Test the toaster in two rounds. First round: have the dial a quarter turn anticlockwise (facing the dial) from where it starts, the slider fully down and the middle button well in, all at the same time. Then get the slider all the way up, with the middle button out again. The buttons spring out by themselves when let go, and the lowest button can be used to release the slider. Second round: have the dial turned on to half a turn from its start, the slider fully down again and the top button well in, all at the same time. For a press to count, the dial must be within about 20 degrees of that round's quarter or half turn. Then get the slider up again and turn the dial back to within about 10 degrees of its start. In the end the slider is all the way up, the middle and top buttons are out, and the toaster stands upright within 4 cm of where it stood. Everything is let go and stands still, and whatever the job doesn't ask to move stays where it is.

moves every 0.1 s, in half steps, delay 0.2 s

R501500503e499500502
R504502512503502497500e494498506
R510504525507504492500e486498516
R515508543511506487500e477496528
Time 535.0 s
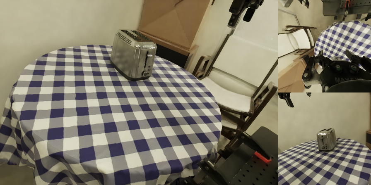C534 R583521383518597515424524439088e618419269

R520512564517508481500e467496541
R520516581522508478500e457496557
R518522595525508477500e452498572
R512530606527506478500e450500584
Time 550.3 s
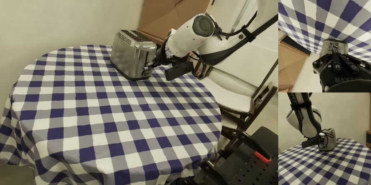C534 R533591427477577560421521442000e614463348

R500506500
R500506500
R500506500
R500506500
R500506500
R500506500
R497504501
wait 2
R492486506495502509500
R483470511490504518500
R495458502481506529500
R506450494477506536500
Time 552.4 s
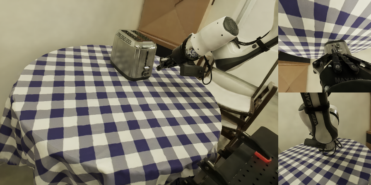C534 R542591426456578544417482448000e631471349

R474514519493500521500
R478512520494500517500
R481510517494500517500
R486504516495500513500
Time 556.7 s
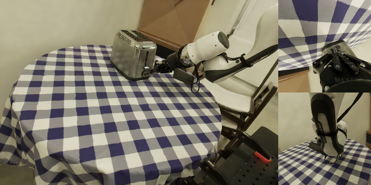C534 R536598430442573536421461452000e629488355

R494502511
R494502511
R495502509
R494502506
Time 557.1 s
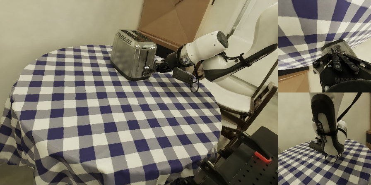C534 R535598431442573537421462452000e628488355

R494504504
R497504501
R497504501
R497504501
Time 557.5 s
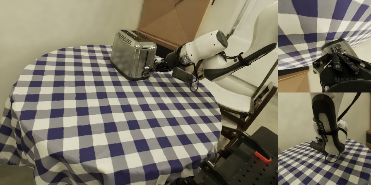C534 R535598432442573536421461452000e627488355

R497504501
R497504501
R497502501
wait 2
R497498503
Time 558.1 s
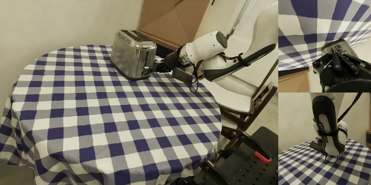C534 R535599432442573536421461452000e627489355

R497498501
R499498502
R508496490
R516494478
R521502469
R528512461
R523524470
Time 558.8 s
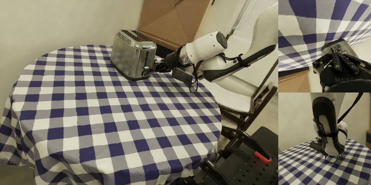C534 R535598431441572536422460453000e628489355

R515530480503496497500
R508528488504496495500
R499520496504496495500
R497514503504496495500
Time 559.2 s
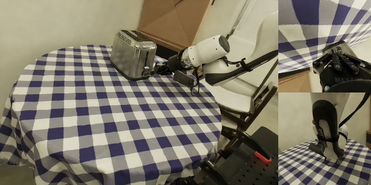C534 R537601429441572537421459454000e632491354

R494510511504496495500
R497508509504496495500
R497510509504496495500
R497510508
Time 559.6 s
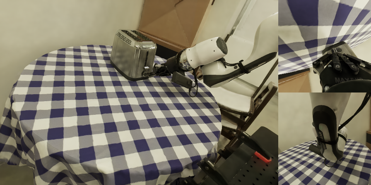C534 R535602430441572537421459453000e631493355

R502512507
R503510503
R503508503
R503506503
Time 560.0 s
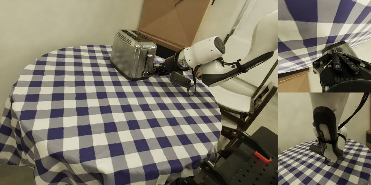C534 R534602431441572537422460452000e630494355

R503506503
R503506503
R503506503
R502504505
R502502505
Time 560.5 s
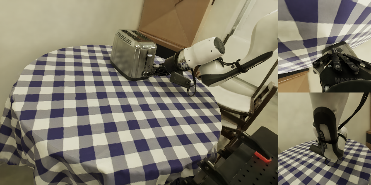C534 R534603431441572537422461452000e629494355

R502500505
R502498505
R503496503
R503496503
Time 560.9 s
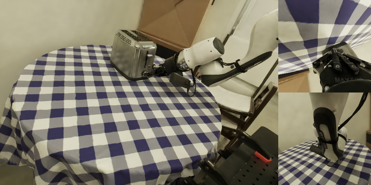C534 R534604431442572537421461452000e628494355

R503494503
R503494503
R503496503
R516492491
R529488476500498500500
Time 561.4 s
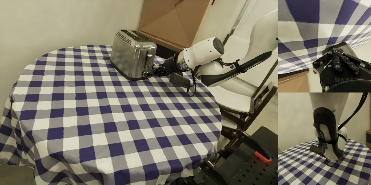C534 R534604431442572537422461452000e628494355

R539478461499498504500
R543470443496498505500
R529462428493498508500
R514456418490496509500
R491468429488496511500
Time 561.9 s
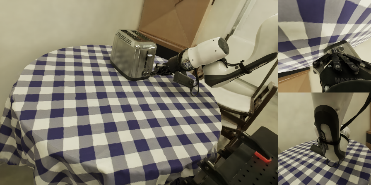C534 R538601431440571537422459453000e633493354

R478480442488496511500
R474492453488496511500
R478496460485498514540
R485500465484500516540
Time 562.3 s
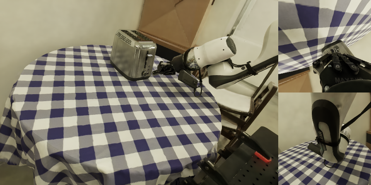C534 R539597426436568535425453454000e638492352

R486508474485500514540
R486516480488500511537
R482520485489500509527
R477520488489500509518
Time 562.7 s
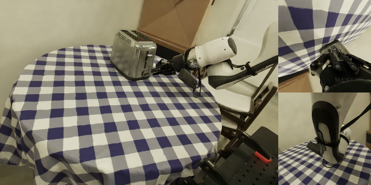C534 R537596425433566533427448455025e638493353

R477516486489500507509
R483514483490500505500
R488512479492500506500
R491510476492500504500
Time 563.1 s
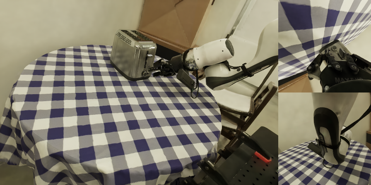C534 R535597426431565532428446456048e635495354

R494510475492500504500
R496510475492500504500
R495508477492500504500
R498506480
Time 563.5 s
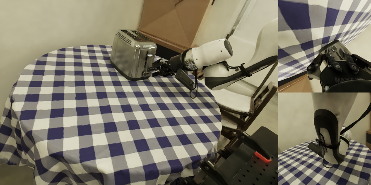C534 R535597426431565531429445457048e634496354

R501504485
R501500490
R502498494
R503496497
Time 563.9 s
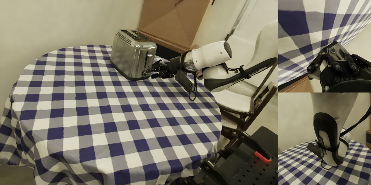C534 R534599424430565530429442459048e634497354

R503496499
R503496499
R504494501
R504494501
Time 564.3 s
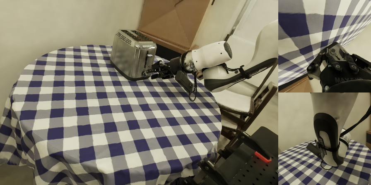C534 R534599424430565529430442458048e634497354

R502494501
R502496501
hold
hold
hold
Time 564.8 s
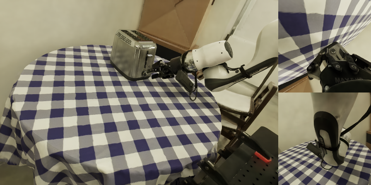C534 R534598424430565529429443458048e634496354

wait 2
R494504504
R489508509
R480514514
R474520519
R471522522
R473524522
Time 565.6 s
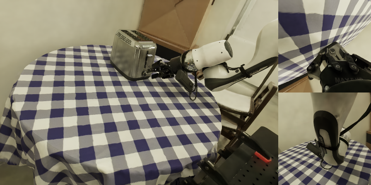C534 R534598424430565529429443458048e634496354

R478522522
R483520519
R488518517
R489516513
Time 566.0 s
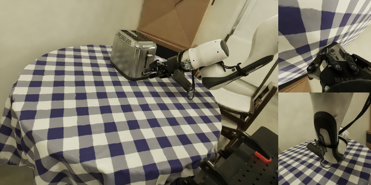C534 R531599425431566529429444458048e631496355

R489516513
R490516511
R490514509
R491508507
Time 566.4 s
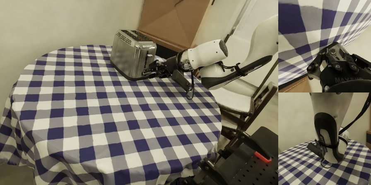C534 R531600425431566529429444458048e630497355

R494506506499502502460
R497506503502502501460
R501504503503500499460
R502502501503500499464
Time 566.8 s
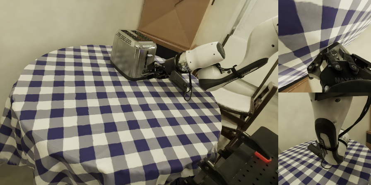C534 R529602426430565529429443459040e628500356

R506500502503500497474
R508502503506500494476
R508502501508498488476
R508502501512498483476
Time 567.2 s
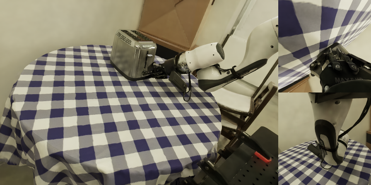C534 R529602426430565529429442459024e628500356

R511502500519498477490
R511502498524496468490
R513502498529496459490
R514502496532494452490
R514502496535494447490
R514502496536494445490
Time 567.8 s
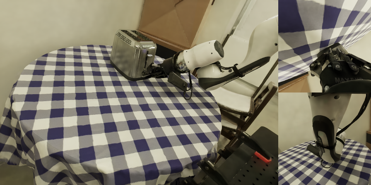C534 R529603426436569533425452454024e630497355

R514500496539494444490
R514500496539494444490
R514500496539494442490
R512500496539494444490
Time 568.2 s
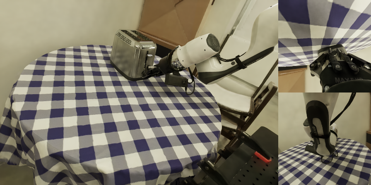C534 R530603427451576543419477447024e628488355

R512498496539492444490
R512498496539492444490
R510498495538492445490
R510498495538492445490
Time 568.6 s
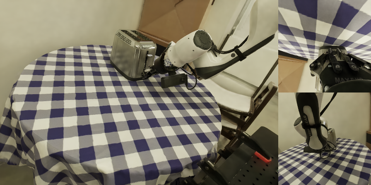C534 R531603427468578554418506443024e621479354

R508498494537492447490
R508498494535492447490
R508498494535492447490
R507498492533494448490
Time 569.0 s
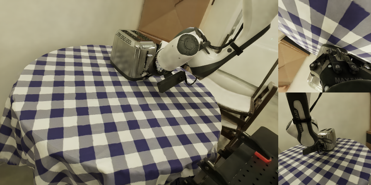C534 R531603428484573567425535444024e611472353

R506498494532494450490
R505498493530494451490
R502498494528494457490
R502498494524494462490
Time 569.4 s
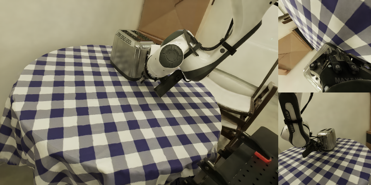C534 R532602428499563578437560451025e600470351

R499498496520494467490
R498500495516494472490
R497500497512496479490
R495500496508496482490
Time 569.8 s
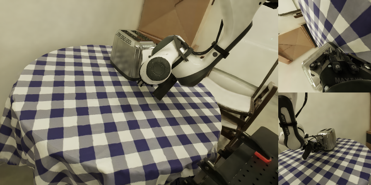C534 R532602428507553585450575458025e593471350

R495498496505498487524
R496496494503498491524
R501494484503498492524
R512490472501498492517
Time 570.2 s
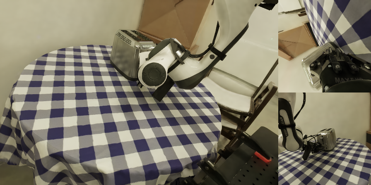C534 R532602429510549587455580460028e590472350

R525474454499500497507
R536458434494500504500
R538408435485502518500
R541362444479504531500
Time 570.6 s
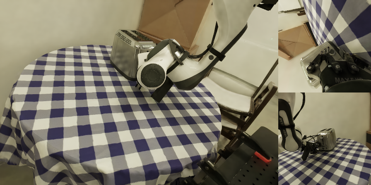C534 R531603426509550586455579459048e590471349

R539372461483502524460
R541354478483502524460
R536354481480504527460
R527390478485504520464
